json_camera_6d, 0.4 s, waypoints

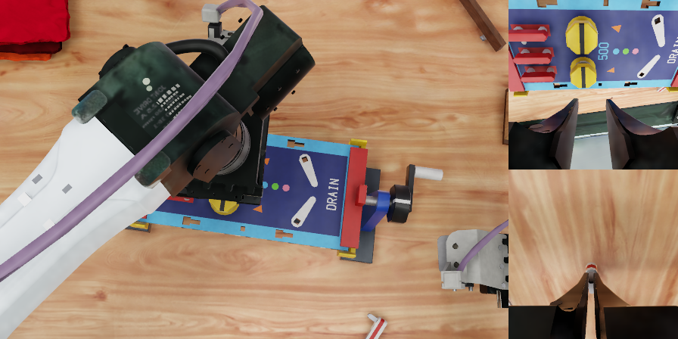R 322 134 696, -26 24 93, 3 -97 26, 5. L -27 17 580, 10 5 99, 99 11 -10, 29. Camera 755, 0 -24 -97
{"right": {"position": [0.322, 0.134, 0.696], "rotation": [-0.965, -0.097, -0.245, 0.032, -0.966, 0.257], "gripper": 0.005}, "left": {"position": [-0.027, 0.017, 0.580], "rotation": [0.110, -0.993, 0.043, 0.989, 0.105, -0.102], "gripper": 0.029}}

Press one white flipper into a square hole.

{"right": {"position": [0.292, 0.120, 0.638], "rotation": [-0.946, -0.069, -0.317, 0.047, -0.996, 0.076], "gripper": 0.000}, "left": {"position": [-0.021, 0.016, 0.553], "rotation": [-0.067, -0.987, 0.146, 0.939, -0.111, -0.325], "gripper": 0.029}}
